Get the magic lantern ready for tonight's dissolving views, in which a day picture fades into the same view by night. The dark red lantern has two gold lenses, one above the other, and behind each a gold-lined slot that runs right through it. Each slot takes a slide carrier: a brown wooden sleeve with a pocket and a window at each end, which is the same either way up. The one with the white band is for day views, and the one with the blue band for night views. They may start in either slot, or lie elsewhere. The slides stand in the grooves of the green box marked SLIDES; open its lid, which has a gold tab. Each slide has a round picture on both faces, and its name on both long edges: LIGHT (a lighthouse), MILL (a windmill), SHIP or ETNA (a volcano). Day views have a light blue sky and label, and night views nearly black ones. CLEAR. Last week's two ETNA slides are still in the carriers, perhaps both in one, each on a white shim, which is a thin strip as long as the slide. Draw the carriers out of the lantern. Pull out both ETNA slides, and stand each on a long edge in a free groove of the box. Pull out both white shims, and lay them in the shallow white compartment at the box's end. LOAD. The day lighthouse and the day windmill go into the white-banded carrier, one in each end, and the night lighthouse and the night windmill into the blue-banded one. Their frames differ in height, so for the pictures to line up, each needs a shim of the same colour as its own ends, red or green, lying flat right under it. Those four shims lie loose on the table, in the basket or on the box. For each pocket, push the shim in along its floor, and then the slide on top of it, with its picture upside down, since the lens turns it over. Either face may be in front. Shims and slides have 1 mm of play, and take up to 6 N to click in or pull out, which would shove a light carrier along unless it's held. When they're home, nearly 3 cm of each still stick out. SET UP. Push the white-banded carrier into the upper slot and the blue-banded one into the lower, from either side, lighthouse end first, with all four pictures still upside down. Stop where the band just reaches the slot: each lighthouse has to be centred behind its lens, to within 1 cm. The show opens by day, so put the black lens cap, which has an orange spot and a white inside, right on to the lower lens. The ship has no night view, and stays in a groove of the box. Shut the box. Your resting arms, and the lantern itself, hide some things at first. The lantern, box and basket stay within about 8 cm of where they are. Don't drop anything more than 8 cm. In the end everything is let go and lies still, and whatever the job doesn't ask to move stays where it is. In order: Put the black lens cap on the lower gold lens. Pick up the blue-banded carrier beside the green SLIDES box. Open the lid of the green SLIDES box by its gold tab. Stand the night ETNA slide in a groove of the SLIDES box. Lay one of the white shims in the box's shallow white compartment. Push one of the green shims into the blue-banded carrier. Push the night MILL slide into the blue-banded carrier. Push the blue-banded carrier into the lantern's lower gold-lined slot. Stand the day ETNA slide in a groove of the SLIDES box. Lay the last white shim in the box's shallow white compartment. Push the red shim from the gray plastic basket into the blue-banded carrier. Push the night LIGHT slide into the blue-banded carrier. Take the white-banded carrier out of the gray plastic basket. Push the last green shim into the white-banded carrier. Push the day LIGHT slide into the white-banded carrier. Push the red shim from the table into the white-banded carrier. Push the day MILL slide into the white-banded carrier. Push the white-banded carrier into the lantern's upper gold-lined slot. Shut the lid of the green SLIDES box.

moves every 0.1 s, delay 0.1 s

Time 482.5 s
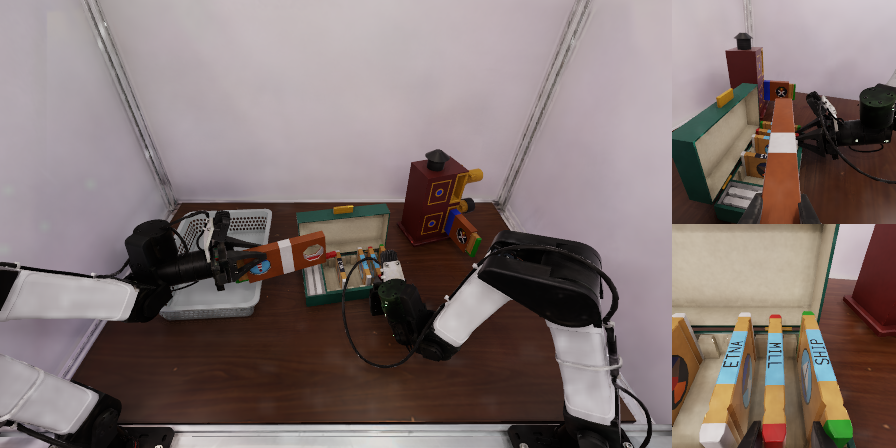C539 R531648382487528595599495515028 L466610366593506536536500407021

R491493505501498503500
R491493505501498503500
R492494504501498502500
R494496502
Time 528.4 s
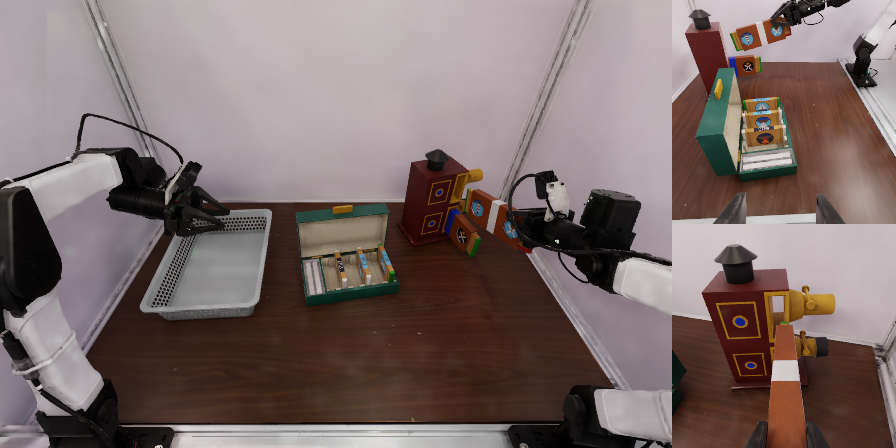C539 R601602391473526593596500528021 L447597375596529503502502400042

R496495500502498500490
R497499499
R499501499
R500502499
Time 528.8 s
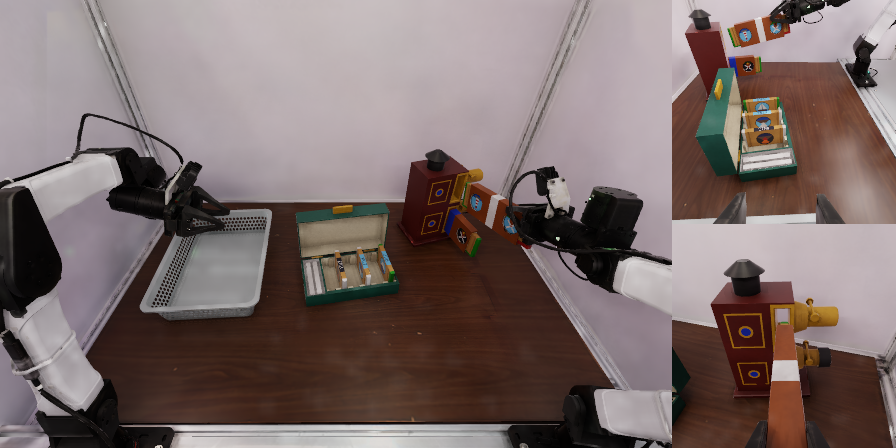C539 R599601391471524593595499530021 L447597375596529503502502400042

R501502499
R501502499
R501502499
R501502499
R501502499
R501502499
R501502499
R501502499
R501502499
R501502499
R501502499
R501502499
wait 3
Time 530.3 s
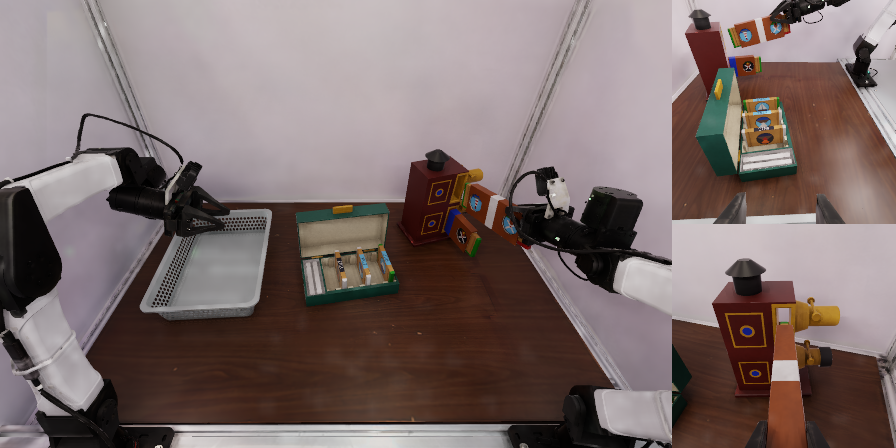C539 R599601391470524592595499531021 L447597375596529503502502400042

hold
R500501503
R499501506
R499501507
R497501509
R496502512
R496500512
R497496510
R498492508503500500490
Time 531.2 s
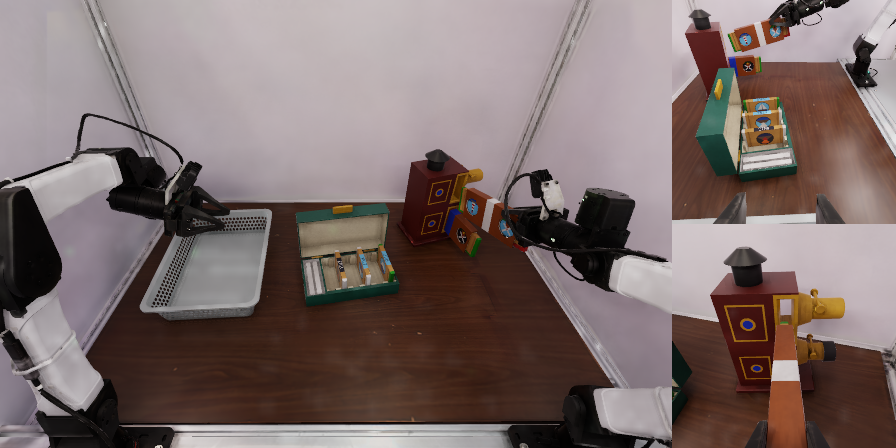C539 R598604392470527591595500531021 L447597375596529503502502400042

R499489507504500500490
R499489507504499500490
R499489507504499500490
R499490507504499500490
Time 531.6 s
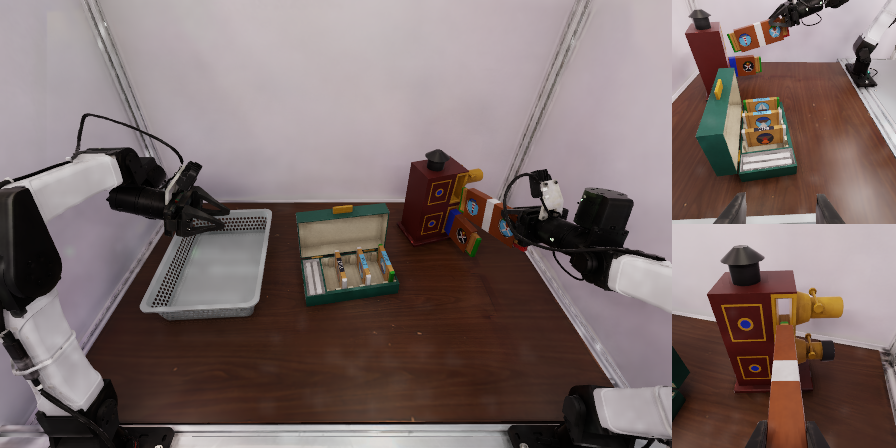C539 R599603393471526592595500530021 L447597375596529503502502400042

R498493507
R497497507
R497499508500500501490
R497500508
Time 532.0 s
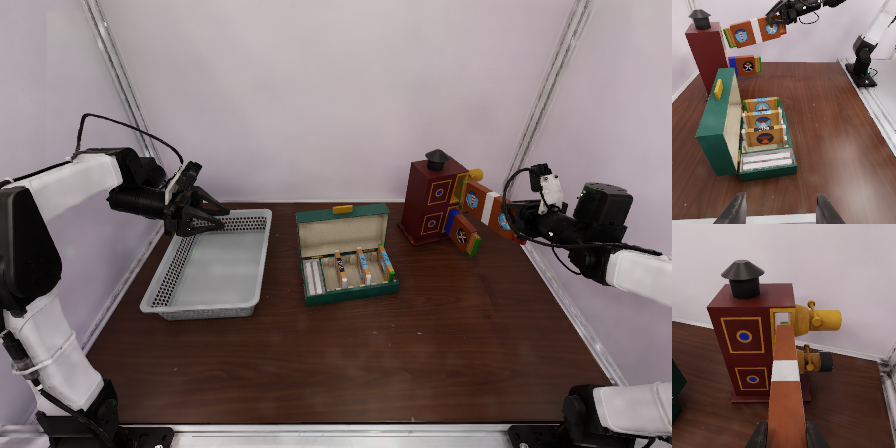C539 R598601395470524592595498531021 L447597375596529503502502400042

R498501508
R499501508
R499502508
R499503508500501501490
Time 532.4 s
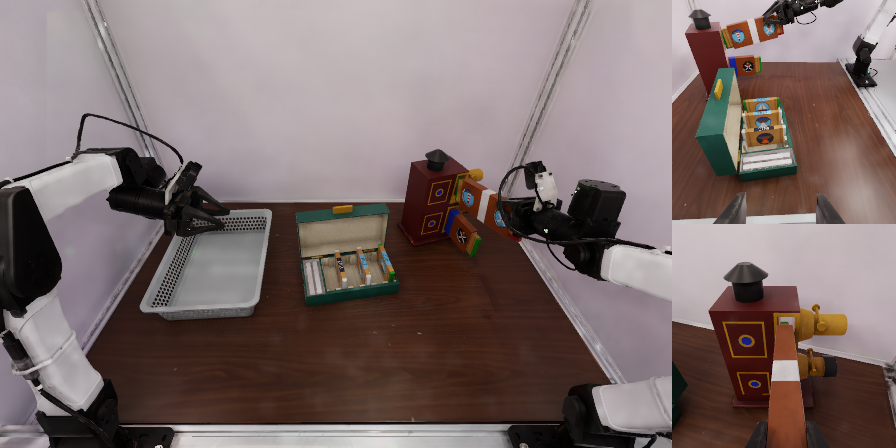C539 R597601398469524592595498532021 L447597375596529503502502400042

R499504507
R500505507
R500505507
R500505506
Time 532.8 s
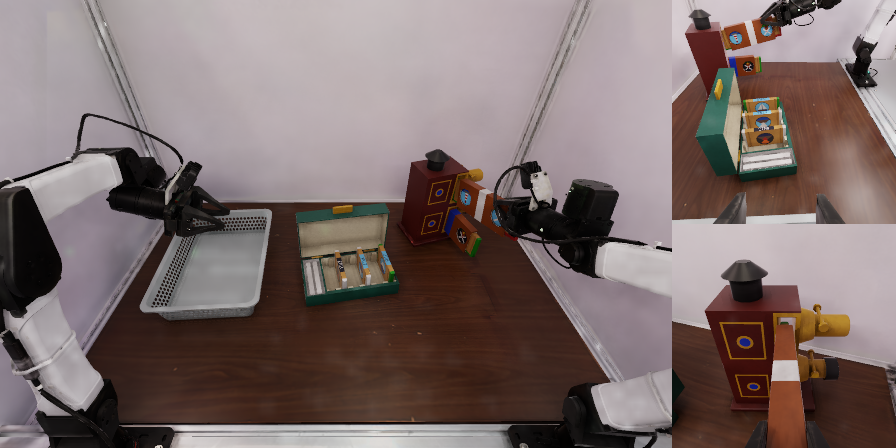C539 R596603400469523592595498532021 L447597375596529503502502400042

R499503507
R499502508498502501490
R499502507498502501490
R499500505498502501490
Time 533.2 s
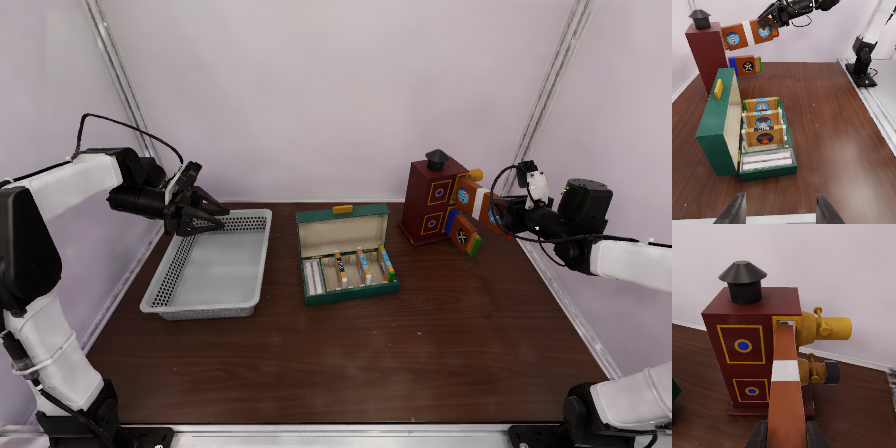C539 R596602403470523593595497531021 L447597375596529503502502400042

R500499504497501502490
R500499503497501502490
R500497504499501502490
R499496505501501502490
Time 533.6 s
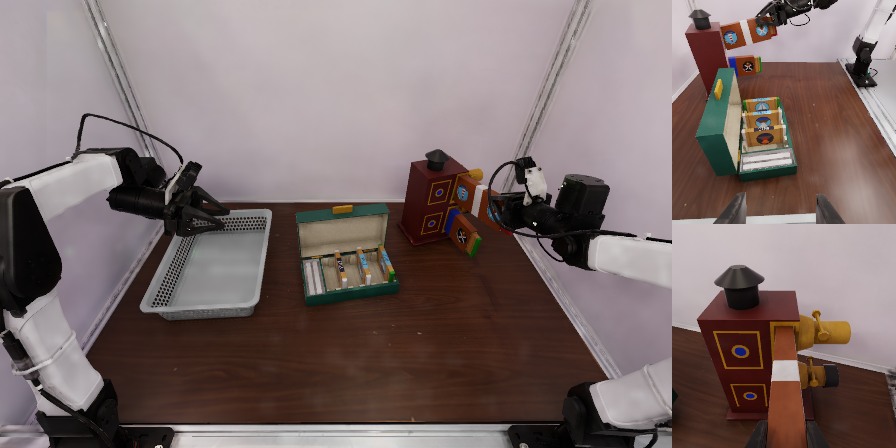C539 R595602404470523592595498531021 L447597375596529503502502400042

R499493506503501502490
R498492507504500502490
R499492505508500502490
R500492503512500503490
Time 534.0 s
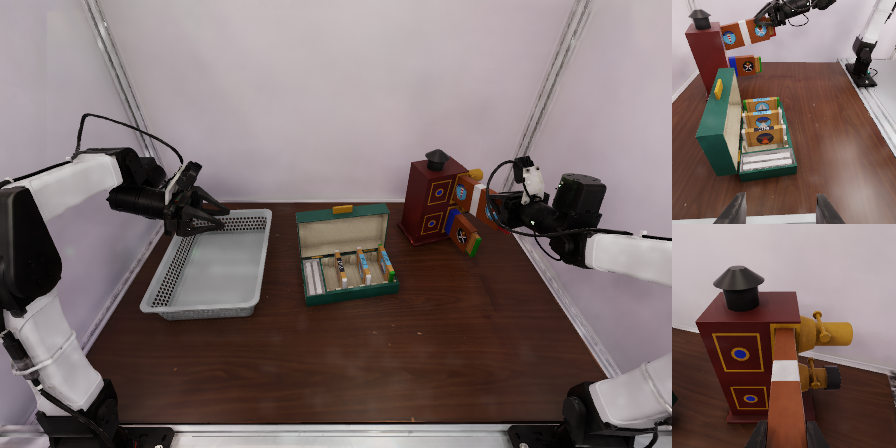C539 R595602405470523593595498532021 L447597375596529503502502400042

R500494502512500503490
R500496499513501503490
R501496498512501503490
R501496497511501503490
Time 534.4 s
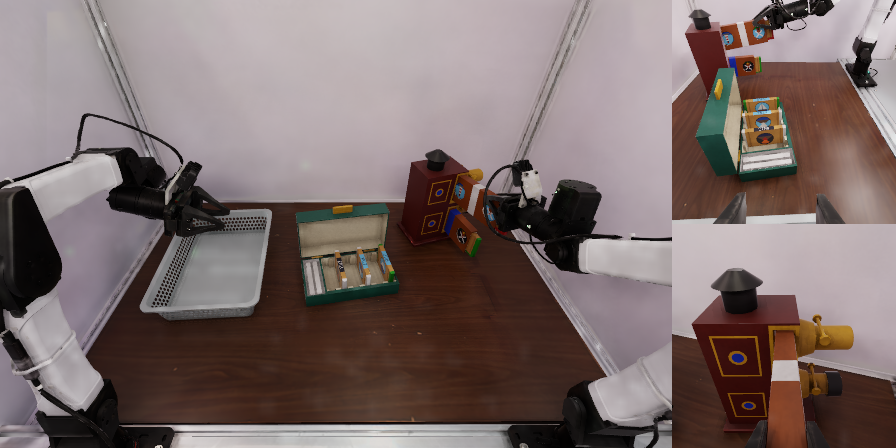C539 R595604406469516594595498531021 L447597375596529503502502400042

R501497498508501502490
R500498498507501502490
R500500499505500502490
R500502499505500502490
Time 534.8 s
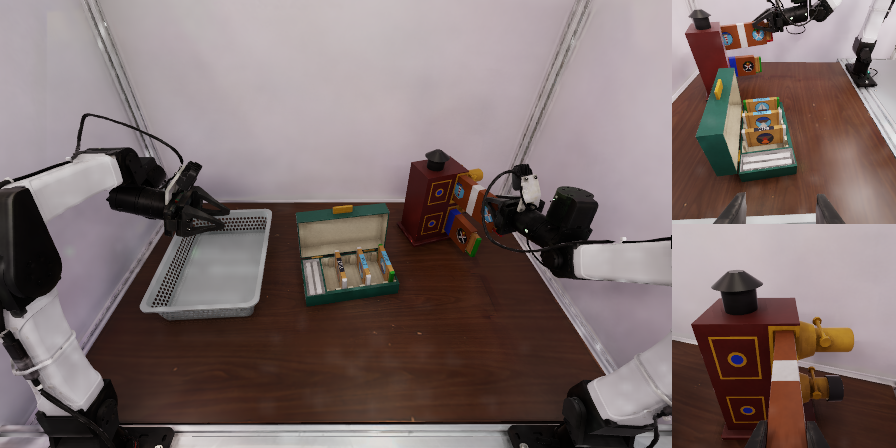C539 R595605407469513594595499531021 L447597375596529503502502400042

R499502500503500501490
R499503501
R499504502501501501490
R498503504
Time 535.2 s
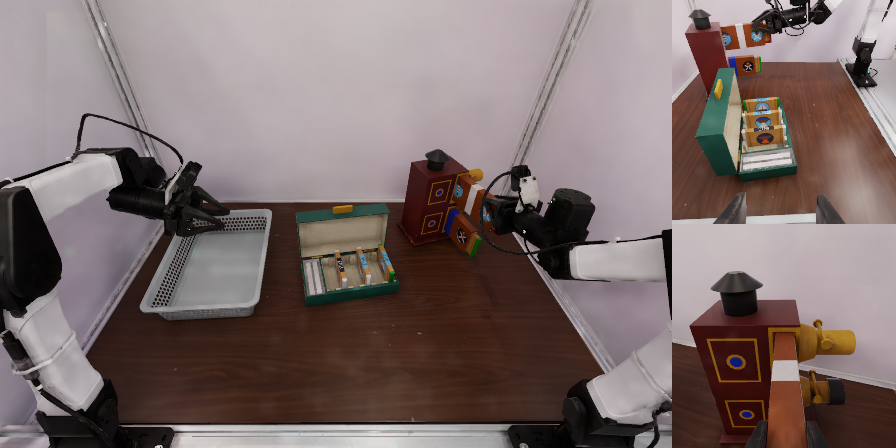C539 R594606408469511594595498532021 L447597375596529503502502400042

R498503506
R498502507
R498501508
R498501508
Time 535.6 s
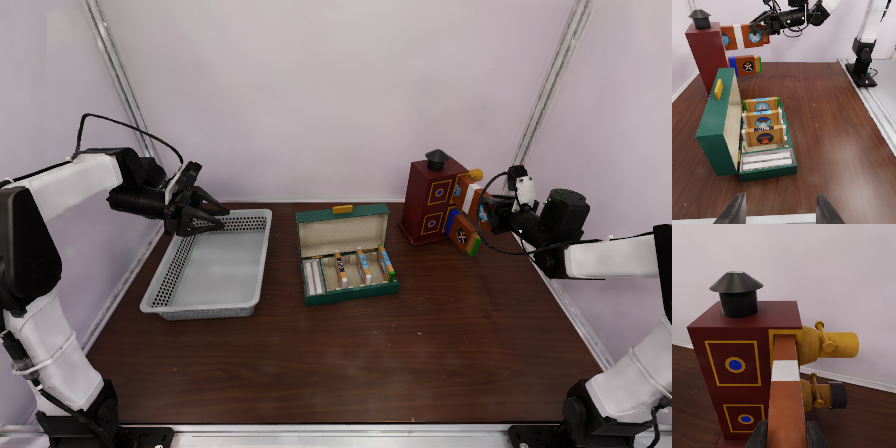C539 R593606410469510595595498531021 L447597375596529503502502400042

R498501507
R498502507
R498502508
R498502508
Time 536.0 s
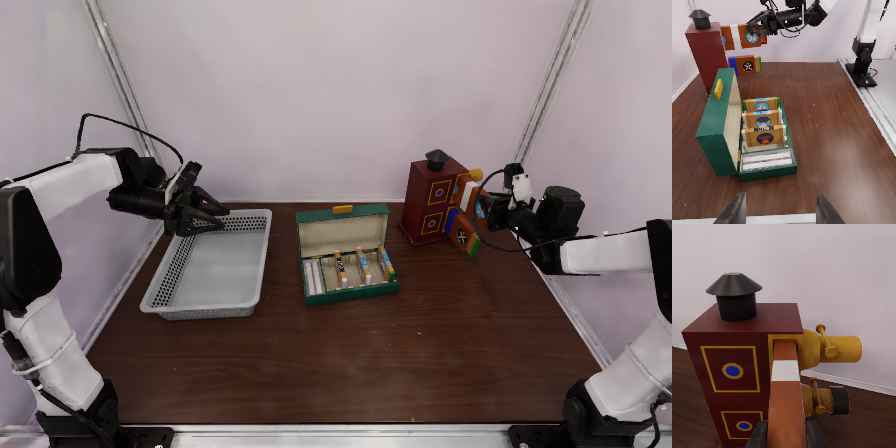C539 R593606412469510595595498531021 L447597375596529503502502400042

R498501508
R498501508
R499501507
R498502507
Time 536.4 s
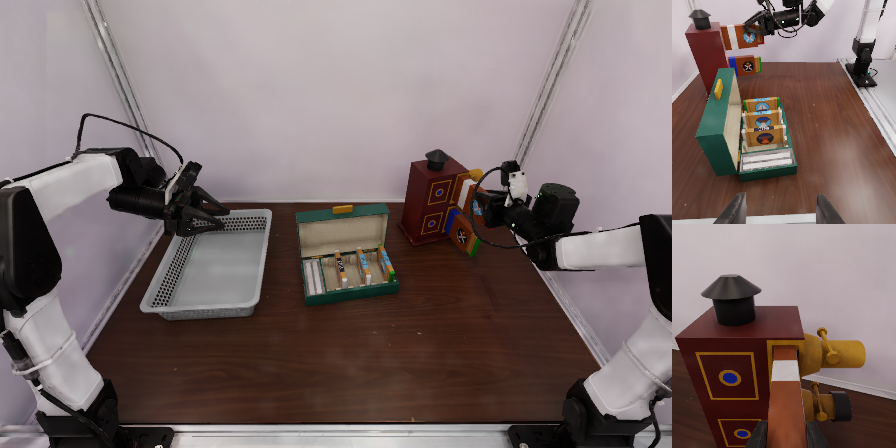C539 R592606415469510595595498531021 L447597375596529503502502400042

R498502508
R498502507
R498502508
R498502508
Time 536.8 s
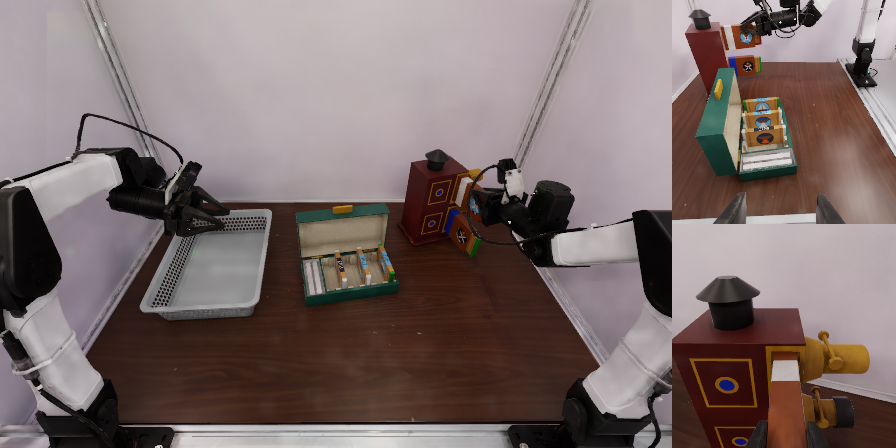C539 R591606417469510595595498531021 L447597375596529503502502400042

R498502507
R499502505
R500502502
hold
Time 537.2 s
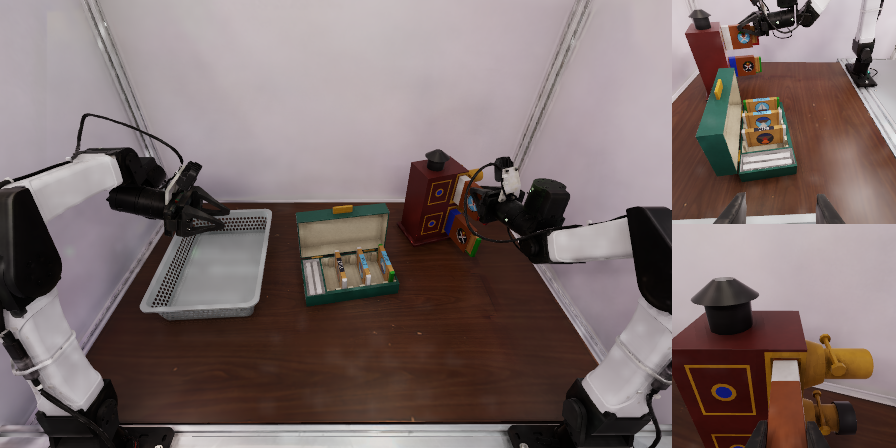C539 R590606419469510595595498531021 L447597375596529503502502400042

hold
hold
R500501500498500501521
R500502500498500501521
R500502500499500501529
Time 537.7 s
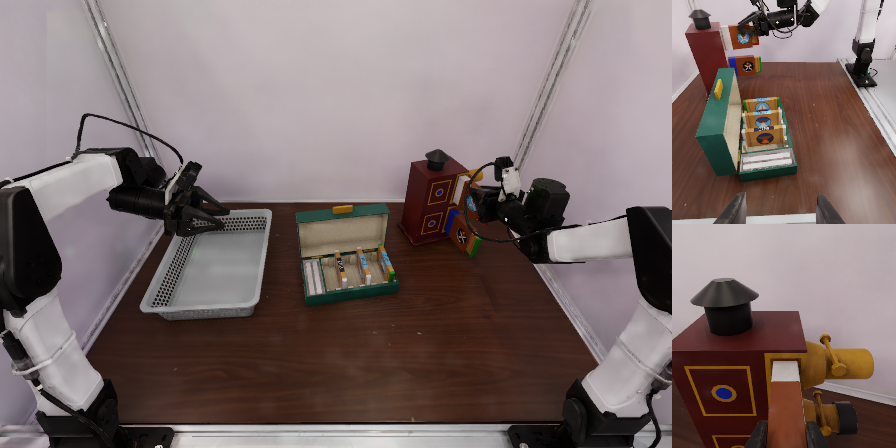C539 R590604420469507595595498531040 L447597375596529503502502400042

R500510497496500500511
R502515487494499500506
R504515479494499500500
R509518465493499500500
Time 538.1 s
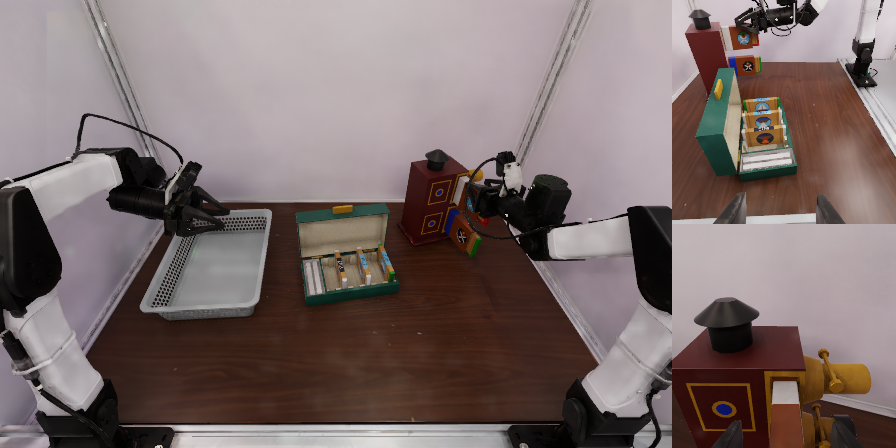C539 R590603419469506595595498531051 L447597375596529503502502400042

R515518456492500500500
R515517460492500500500
R510504458494500499500
R502494456495500499500
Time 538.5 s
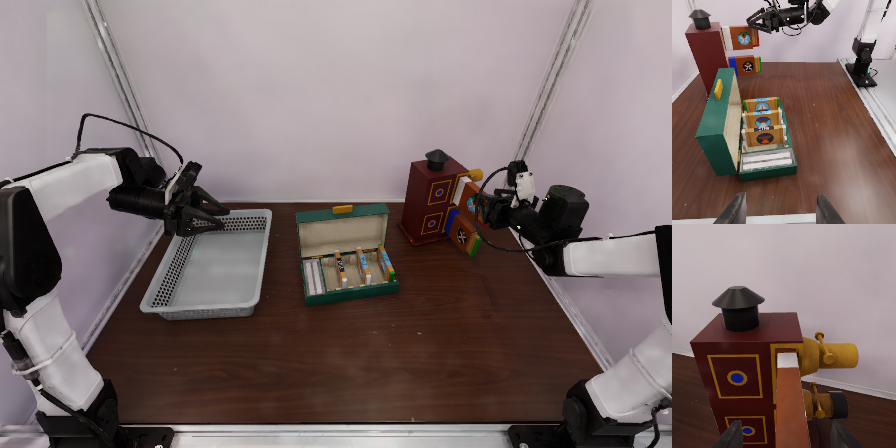C539 R594602408470507595595498530051 L447597375596529503502502400042

R487482455493499499500
R476472458492500499500
R465485470488501499506
R462501482484503498506
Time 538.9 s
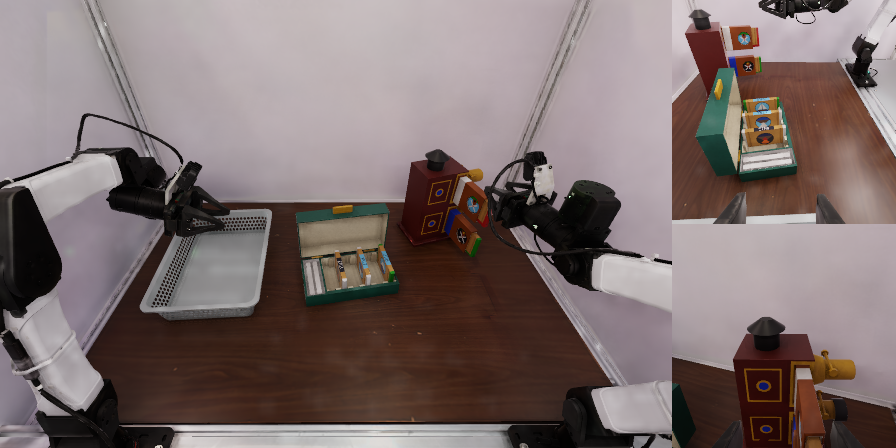C539 R586586394467502594594497533052 L447597375596529503502502400042

R466513491482506498500
R484523497483508497500
R484524499485508497500
R481524501487509497500
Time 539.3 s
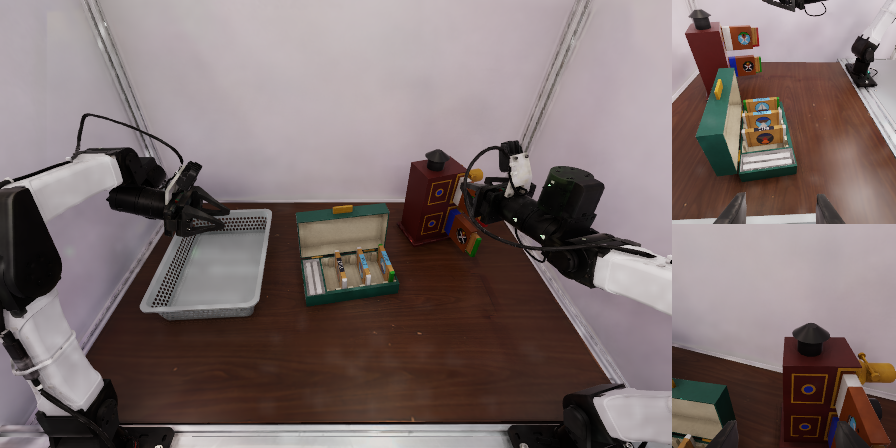C539 R574585392467512594594499533056 L447597375596529503502502400042

R469521502488508497500
R476520502490506497500
R480523505490508497508
R480525506491508497508
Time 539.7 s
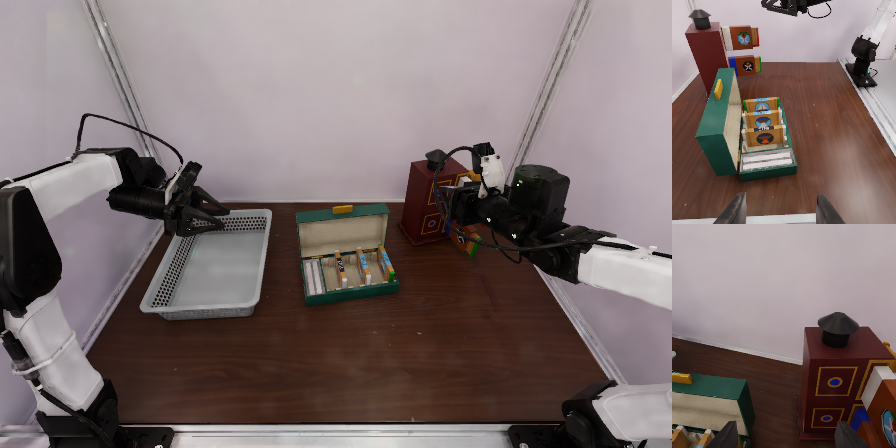C539 R563587391469518593595500531059 L447597375596529503502502400042

R470525507491508496505
R475523505492505496500
R479522506492508496500
R479522506491509497500
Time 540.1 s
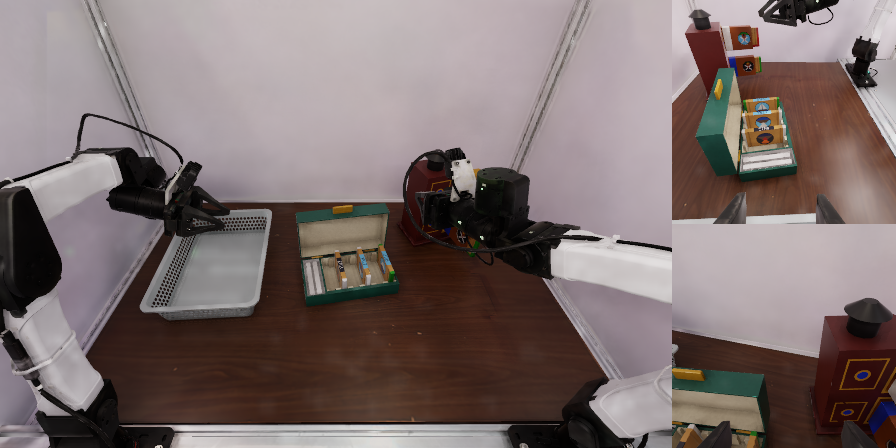C539 R552592392472523593596500529064 L447597375596529503502502400042

R471523506491509497500
R465527505490507496507
R468530505490508495507
R468528505490508495505
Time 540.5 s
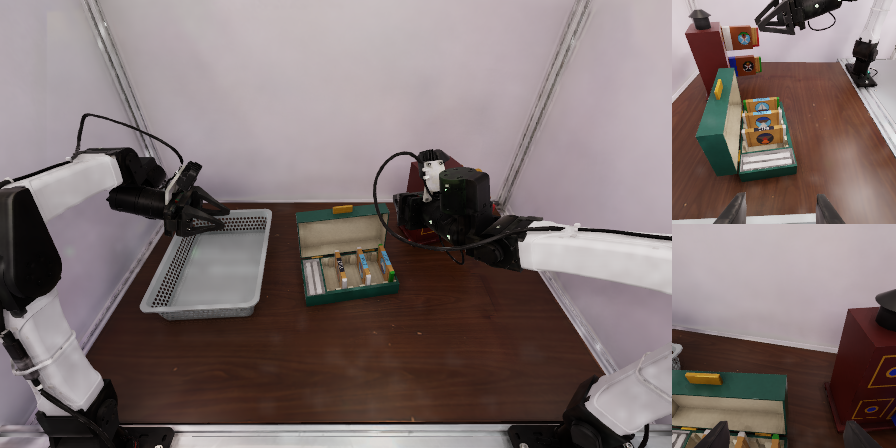C539 R539595394475528593597502526070 L447597375596529503502502400042

R480524504492507495500
R480525503491507494500
R479527503491507493500
R470529503490507493500
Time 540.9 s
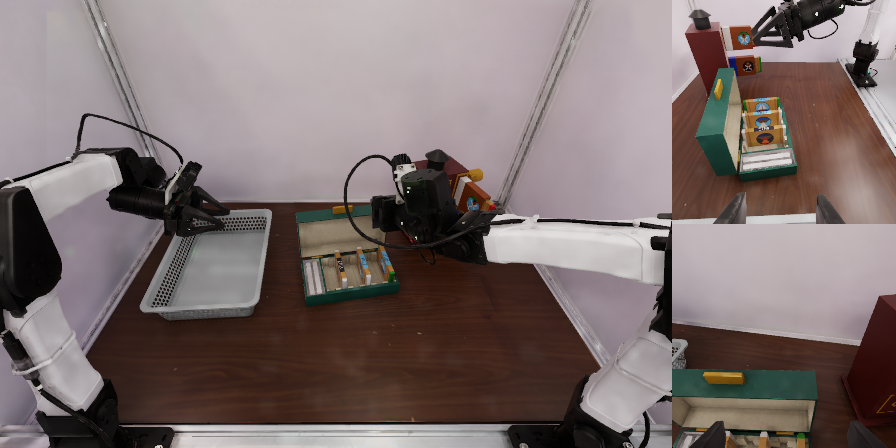C539 R528597395478532592598503522071 L447597375596529503502502400042

R464531502490505493507
R468531502491504493507
R474527503492504493505
R480522503493504494500
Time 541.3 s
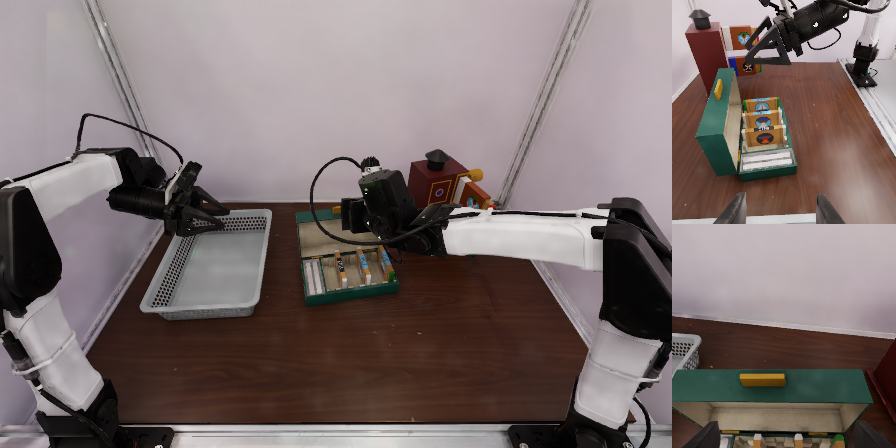C539 R514602396479537590598503521077 L447597375596529503502502400042

R489519502494504494500
R496521506495504493500
R502523509496503493500
R503524511496503493500
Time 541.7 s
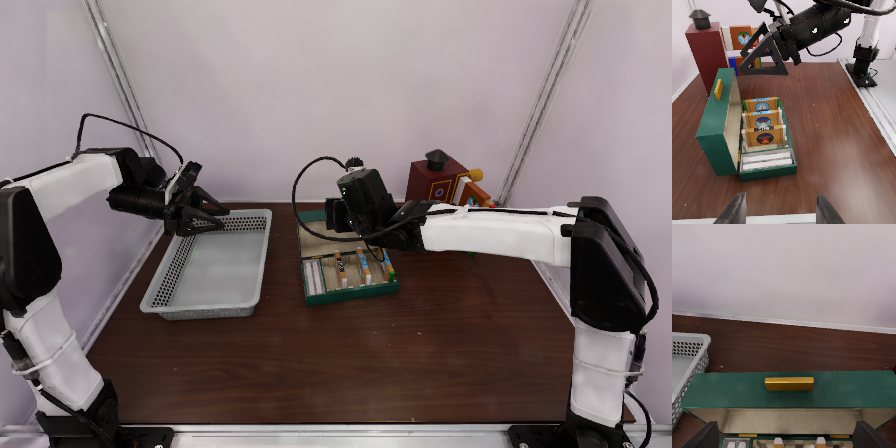C539 R508603397479539590598504521078 L447597375596529503502502400042

R504524511496503493500
R504520511496503494500
R504518511497503494500
R505519511497502494500
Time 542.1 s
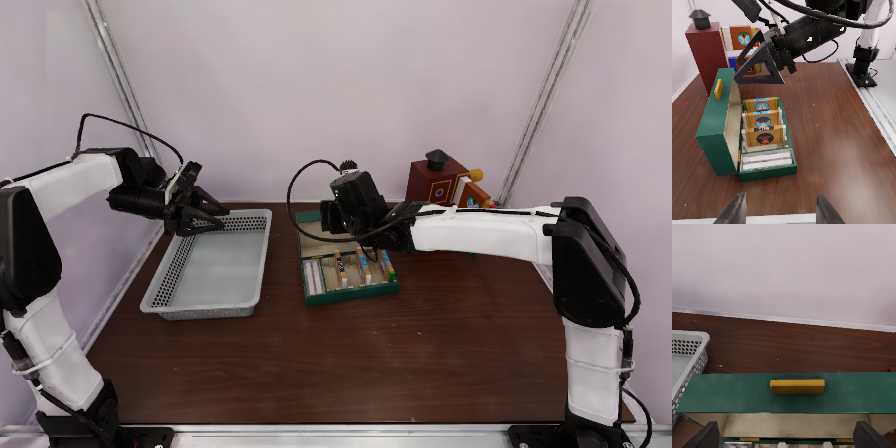C539 R505605399480539590598504520078 L447597375596529503502502400042

R506520512496502494500
R508520511496503494500
R508517510497502494500
R509516506496502494500
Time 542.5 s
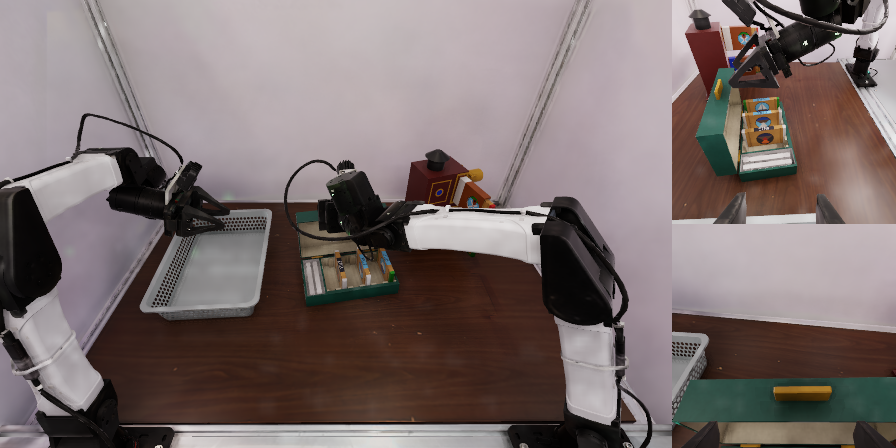C539 R505606401480540590598504520078 L447597375596529503502502400042

R509516505496502494500
R509516505496502494500
R510517505496502494500
R509517504497502494500
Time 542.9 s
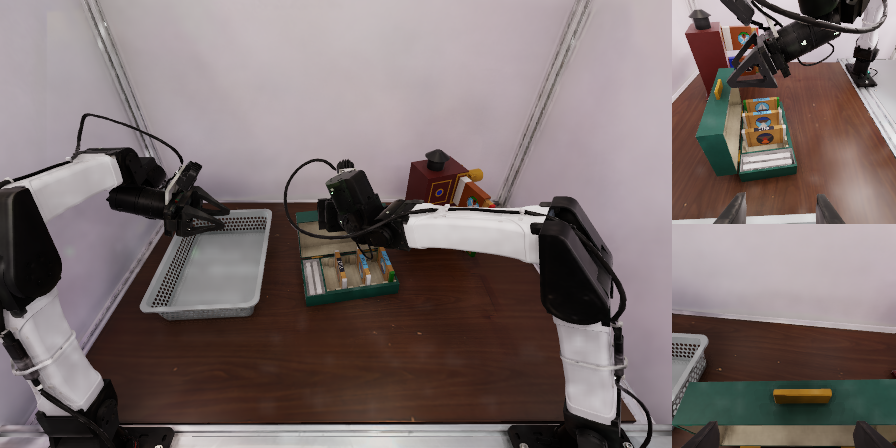C539 R505607402481541589598503519078 L447597375596529503502502400042

R507512502498501495500
R504506500499500497500
R502502499
R501501499
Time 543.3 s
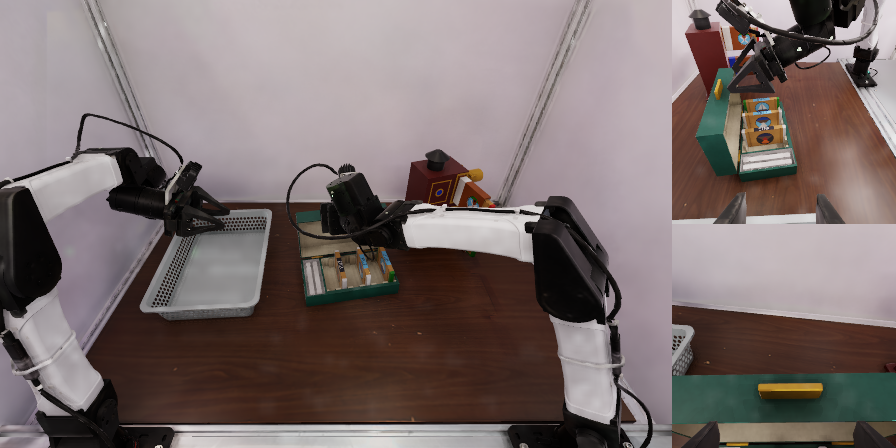C539 R507610402484543589598500518078 L447597375596529503502502400042

hold
hold
hold
R501503505
R500505510
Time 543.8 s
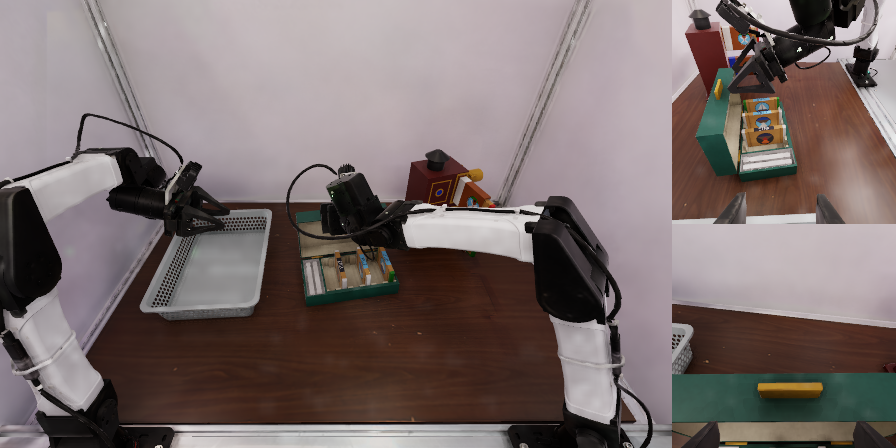C539 R507610402484543589598499519078 L447597375596529503502502400042

R499507515
R497509518
R493505517
R490497515502498504500
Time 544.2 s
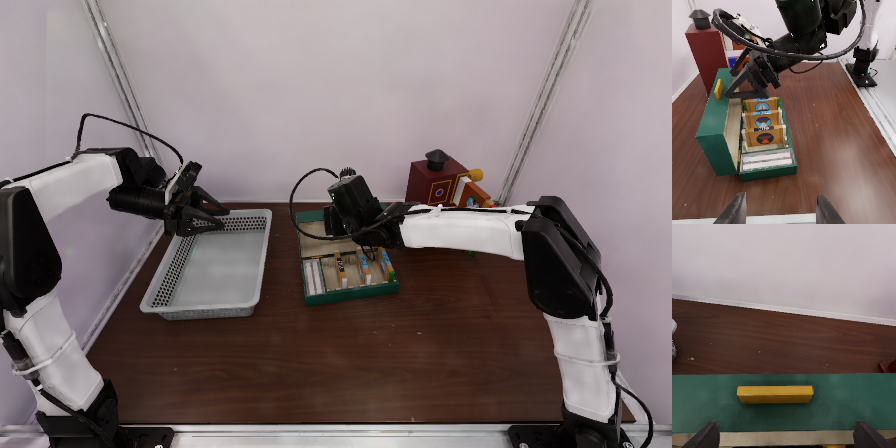C539 R509616406488546588599495516078 L447597375596529503502502400042

R489491513503498505500
R489492512502498505500
R489494512502498505500
R490495513502498504500
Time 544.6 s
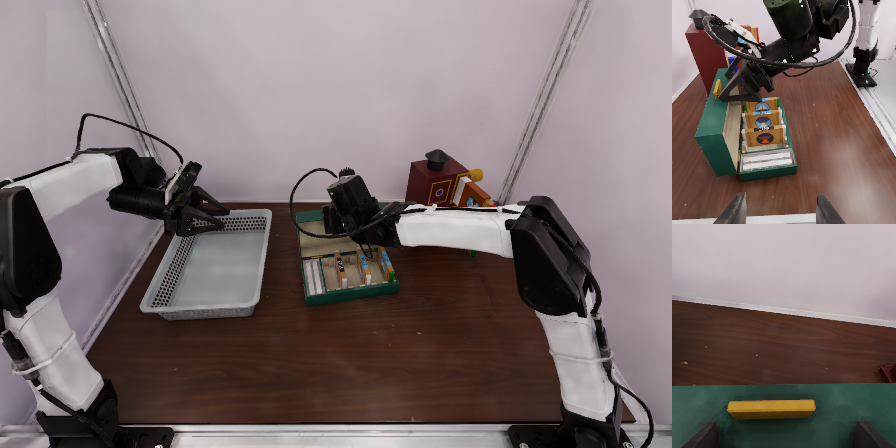C539 R508616409488545588599496516078 L447597375596529503502502400042

R491495511502498504500
R491494508501498504500
R492494505501498504500
R492494504501498504500
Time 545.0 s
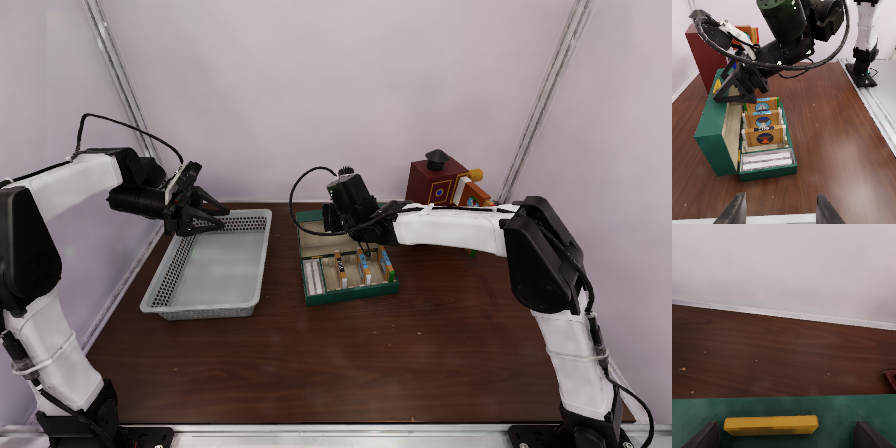C539 R508616411488544589599496516078 L447597375596529503502502400042

R492494503501498503500
R492494503501498503500
R493495503501498503500
R495496502501498503500
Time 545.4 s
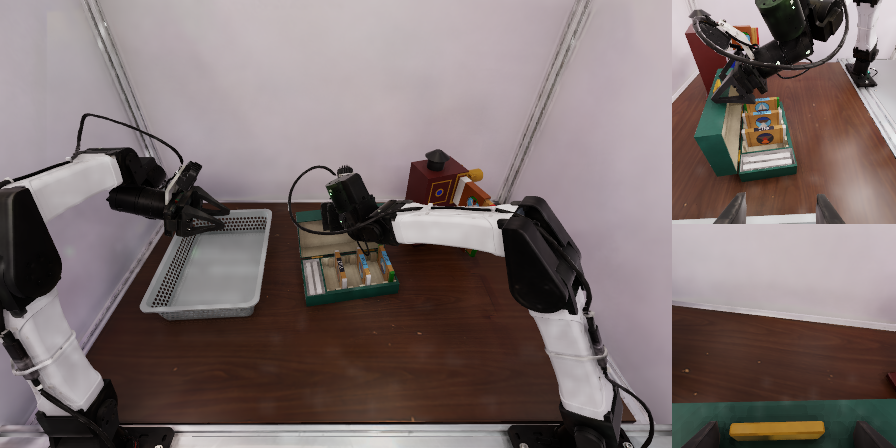C539 R507616412486544589599497517078 L447597375596529503502502400042

R497497501
R499497501
hold
hold
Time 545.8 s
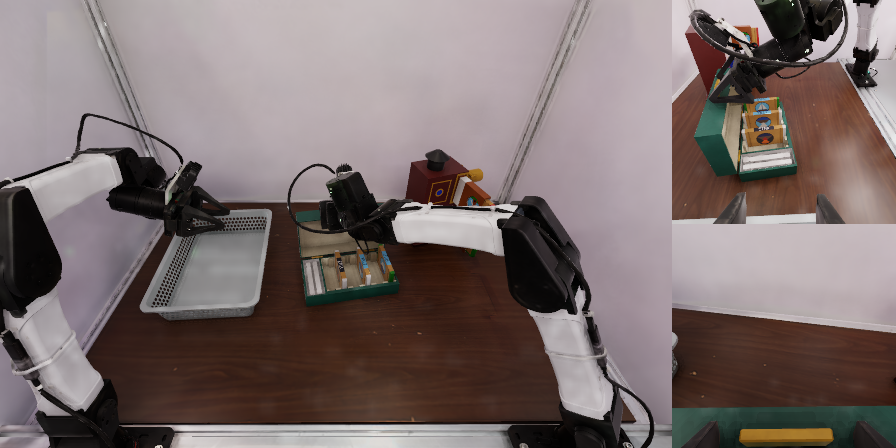C539 R506615412484543589598499518078 L447597375596529503502502400042

hold
hold
R501501499499501499470
R501501499499501499470
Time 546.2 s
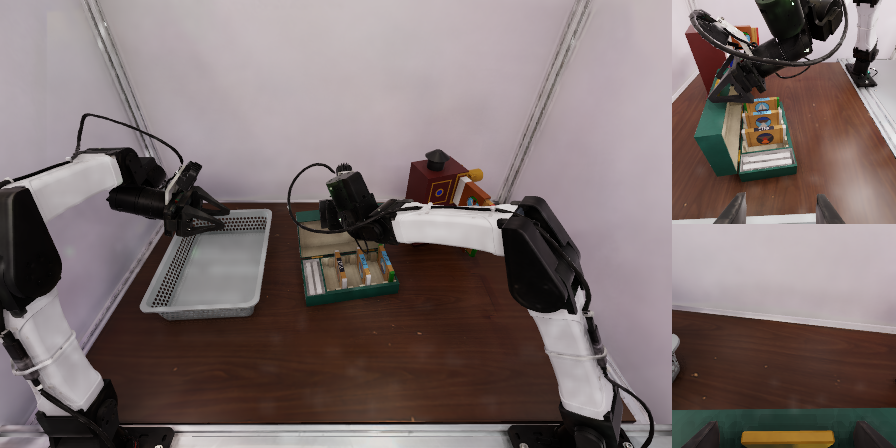C539 R506615412484543589598500518067 L447597375596529503502502400042

R501501499499501499481
hold
hold
hold
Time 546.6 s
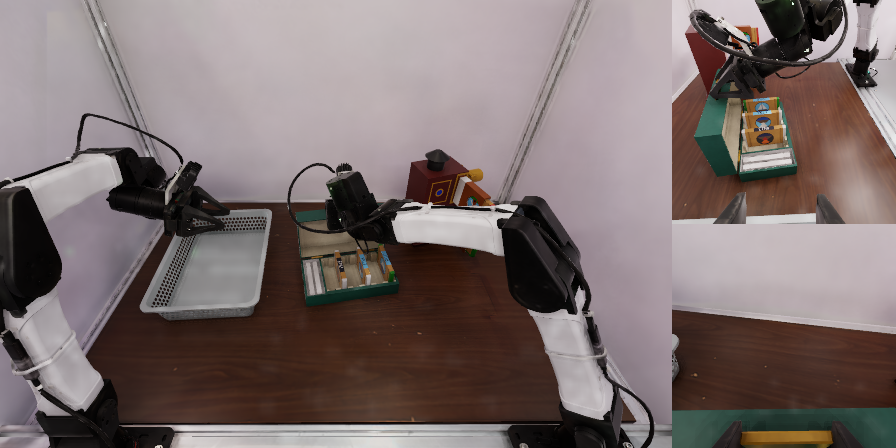C539 R506615412484543589598499518050 L447597375596529503502502400042

R502493490507502502500
R504485481515503505500
R508489470517503506500
R511492461516503505500
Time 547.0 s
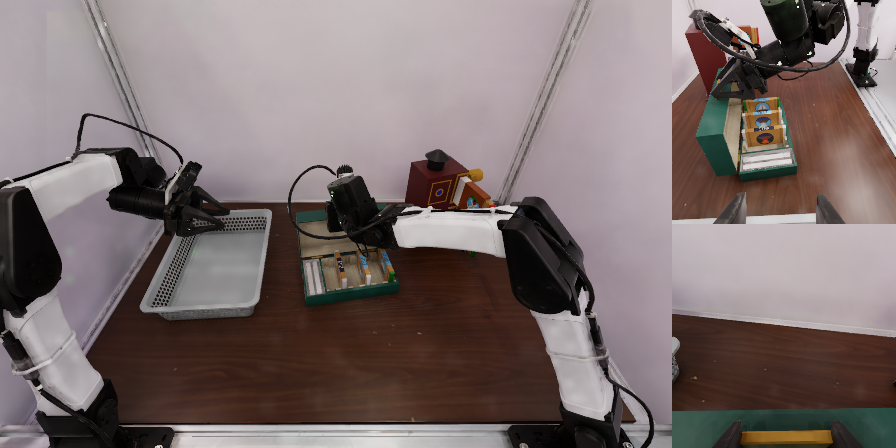C539 R506614409484535592598500518050 L447597375596529503502502400042

R511499459511503504500
R511505458508503502500
R511510459505503502500
R511515459503502501500
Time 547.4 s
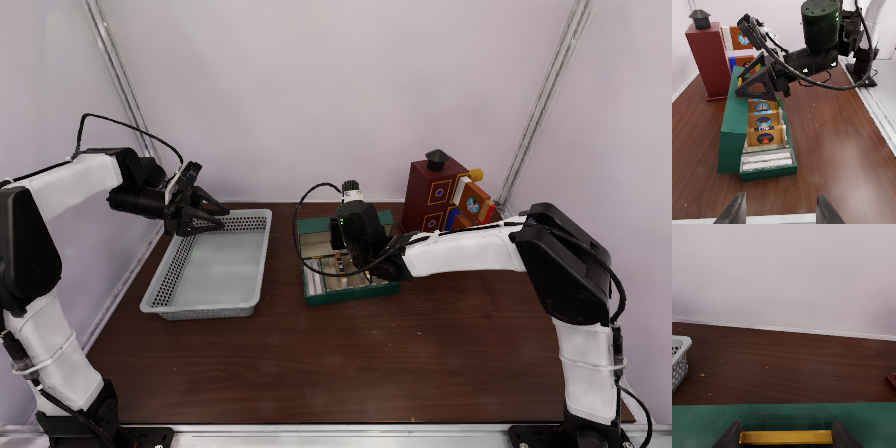C539 R508615398484526595599500517050 L447597375596529503502502400042

R510519460
R510523461
R509526464499501502500
R508529465
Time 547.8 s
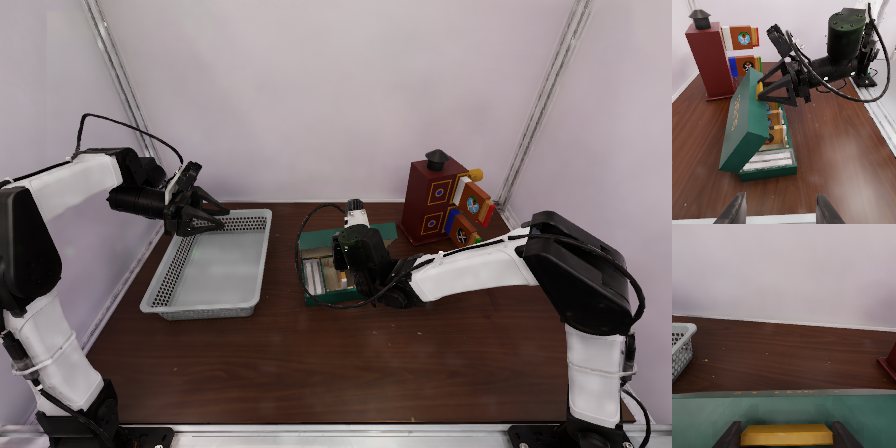C539 R510620388485524596599499516050 L447597375596529503502502400042

R507531468500500503500
R507534469501500503500
R506535472502499502500
R505535477503500502500
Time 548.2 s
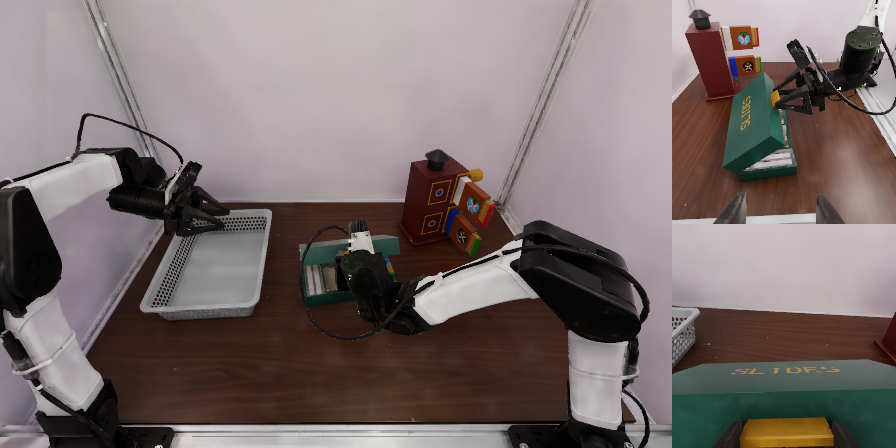C539 R511627380484522596599500516050 L447597375596529503502502400042

R504534481503500502500
R504534484503499501500
R504534486
R504533488
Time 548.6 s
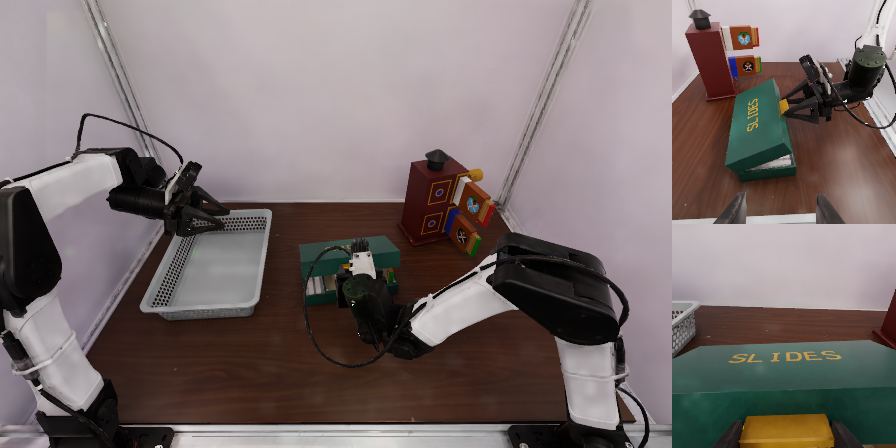C539 R512633376485517597599501515050 L447597375596529503502502400042

R504529490500498500500
R504527491
R504525492499498498500
R505524492498498498500
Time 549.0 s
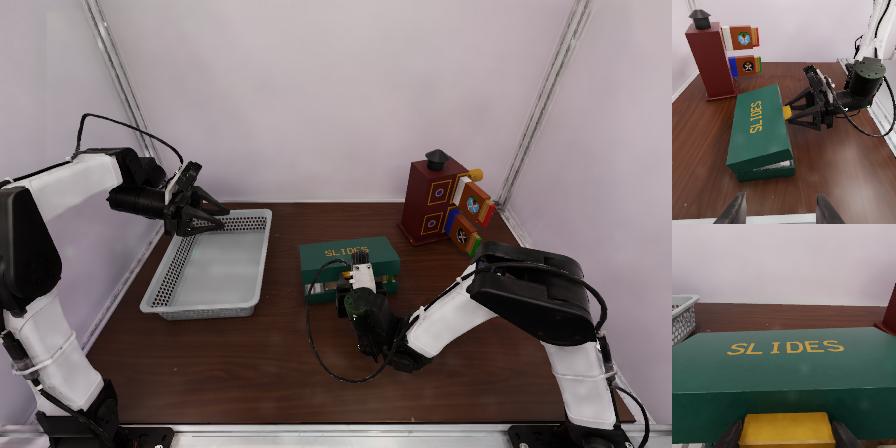C539 R512638375485515598599502515050 L447597375596529503502502400042

R505524493498498497500
R505524492497498497500
R505525492497498496500
R506524493497497496500
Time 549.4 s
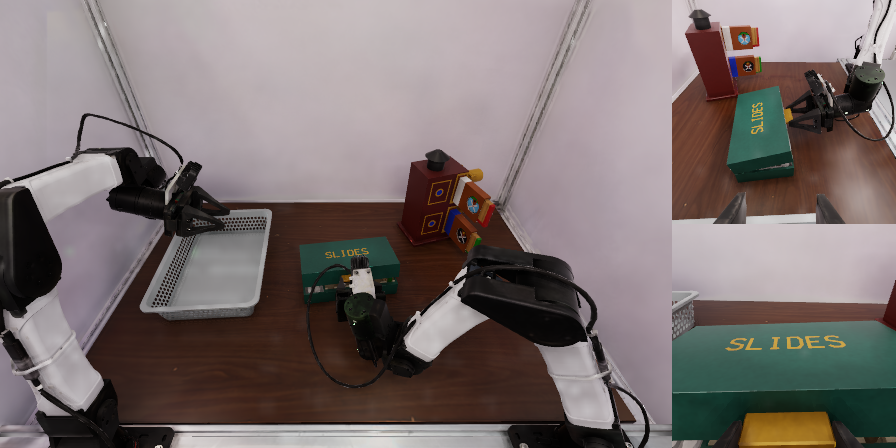C539 R511640374485515598599501515050 L447597375596529503502502400042

R506522493497497497500
R506519494497497497500
R505517494497498497500
R505516494497498497500
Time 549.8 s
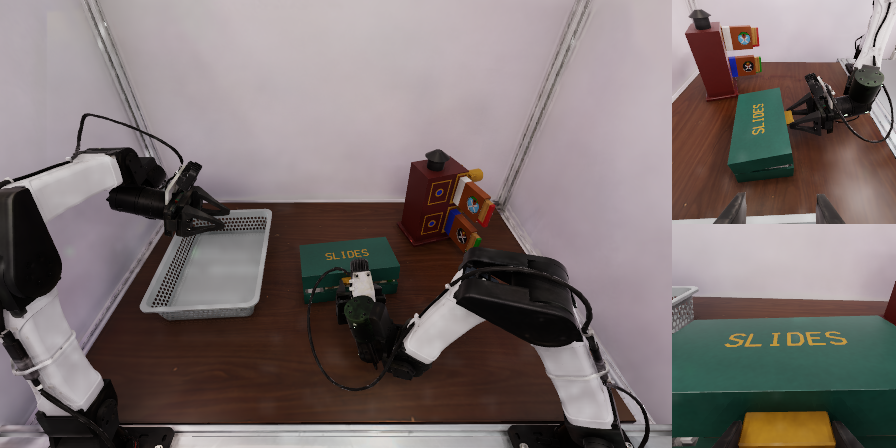C539 R512641374485516598599501515050 L447597375596529503502502400042

R505516494497498497500
R505515495498498497500
R504512496
R503506498
